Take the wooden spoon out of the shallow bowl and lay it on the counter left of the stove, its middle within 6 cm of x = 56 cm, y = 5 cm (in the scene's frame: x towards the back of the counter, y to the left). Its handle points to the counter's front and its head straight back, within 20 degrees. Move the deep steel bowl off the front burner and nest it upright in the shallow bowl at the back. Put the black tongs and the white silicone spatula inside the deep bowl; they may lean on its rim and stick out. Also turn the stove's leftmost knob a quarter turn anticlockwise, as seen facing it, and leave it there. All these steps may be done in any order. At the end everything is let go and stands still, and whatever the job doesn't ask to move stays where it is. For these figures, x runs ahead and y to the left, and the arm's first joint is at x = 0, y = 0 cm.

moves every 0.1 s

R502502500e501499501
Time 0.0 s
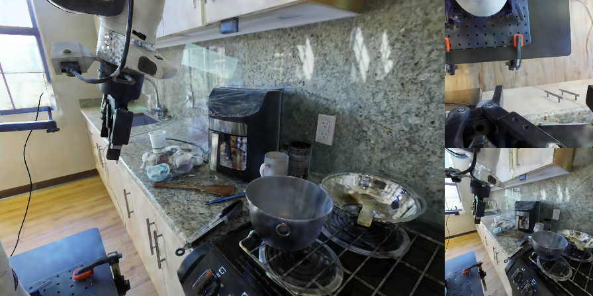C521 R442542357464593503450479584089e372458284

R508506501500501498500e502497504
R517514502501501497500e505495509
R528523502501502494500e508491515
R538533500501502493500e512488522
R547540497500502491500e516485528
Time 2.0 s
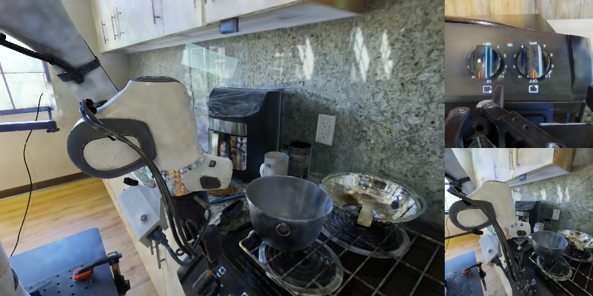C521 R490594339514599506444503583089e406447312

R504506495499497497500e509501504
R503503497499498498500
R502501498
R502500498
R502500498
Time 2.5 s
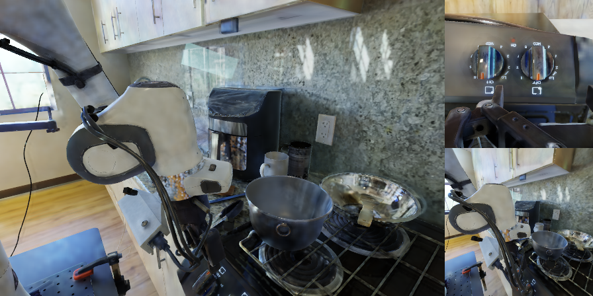C521 R491595339515599505443504582089e408447313

R502500498
hold
hold
hold
hold
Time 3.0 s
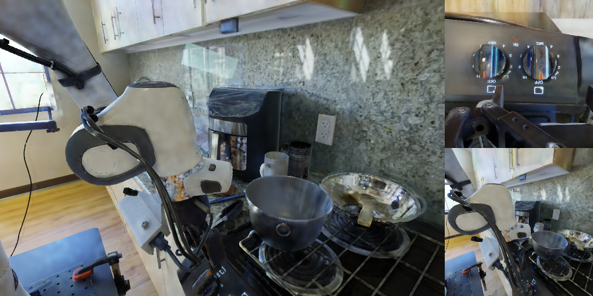C521 R491595338516599505443505582089e409447313

hold
R499511500501500497460
R497522500502501495460
R495532499503501493460
R494538499503501493470
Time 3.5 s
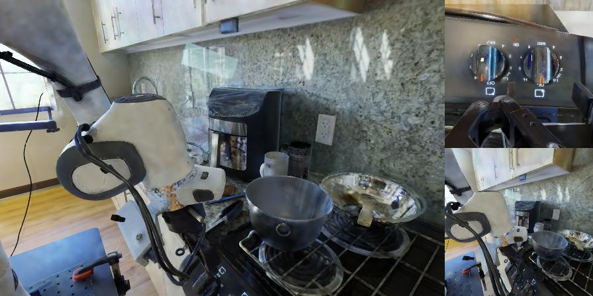C521 R491599338523597507443508582059e414448315

R496536499503501495480
R498533499502501496491
R501525498502502497500
R502519497501502497500
R502512497
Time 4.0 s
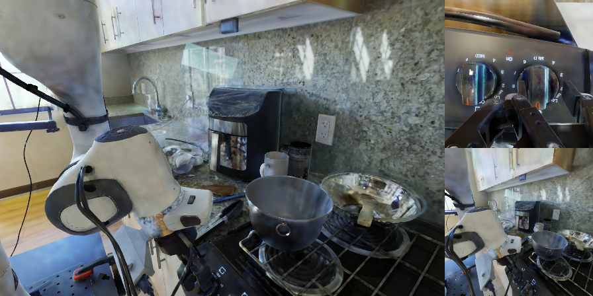C521 R489609339529595510443509582044e431453319

R503506497
R504503497500502500460
R506501497500502500460
R506500498500502500460
R505501500500501500470
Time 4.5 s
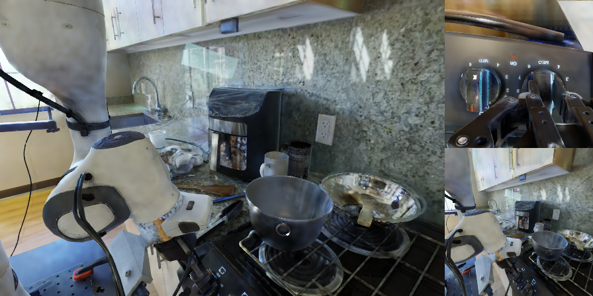C521 R489610337530595510445509583021e434454319

R502501503496487499479
R502501503492475498479
R502502504486454495479
R502502504481439494490
R501502504478430493490
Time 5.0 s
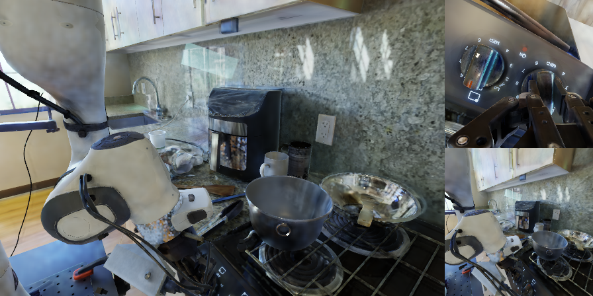C521 R490610336530595510416522550021e434454319

R500502505476425493490
R499503506476426493490
R498503506476427494490
R497504506480438495490
R496504506483448497490
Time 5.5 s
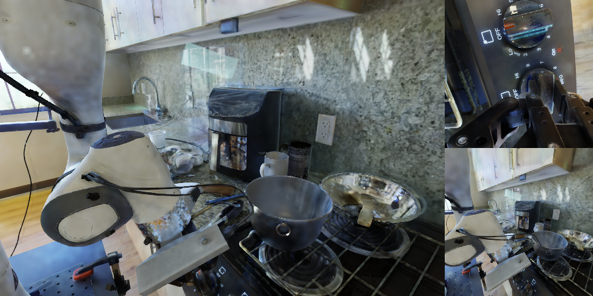C521 R491609336532594510413533463021e433454321

R496505506488464499490
R495505506491476500490
R495505505494486501523
R495505505496491502523
R494505505497495503523
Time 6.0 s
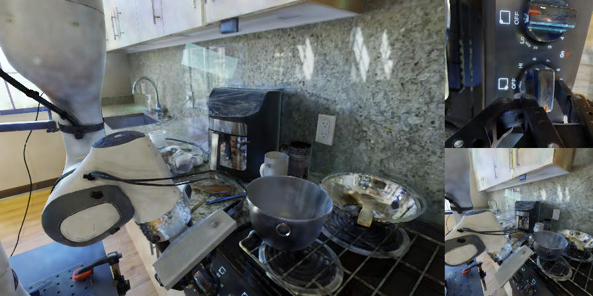C521 R490610337531594510426531441035e432453321

R497503502498497502514
R501488500497498505500
R504474500496499508500
R508460503497506512500
R512448507499512513500
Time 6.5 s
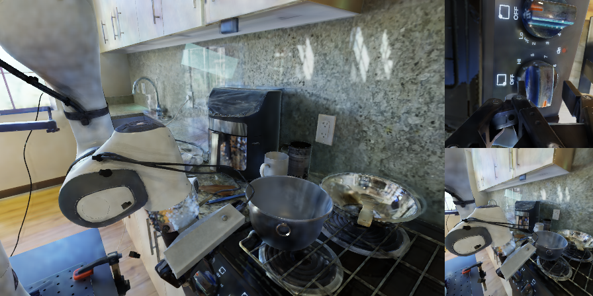C521 R490607338521598506423520439045e425451318

R510449514501519510505
R506456516502523508505
R498471523503526507505
R493482527503527506500
R491489530503528506500
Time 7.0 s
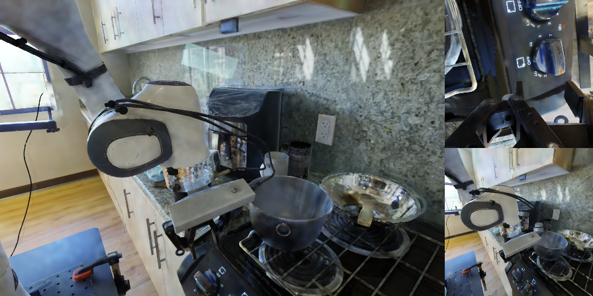C521 R491595345512599504409513461050e412448313

R491491531503529506500
R491491532503529506500
R492490534504529506500
R493491534504528506500
R493492534503528506500
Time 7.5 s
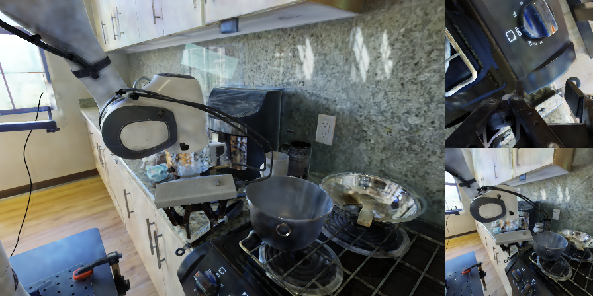C521 R488593356507600505401507492050e411448315

R495494534503528506500
R496496534503529506500
R499499534503529505500
R500501533502529505500
R503504532502529504500
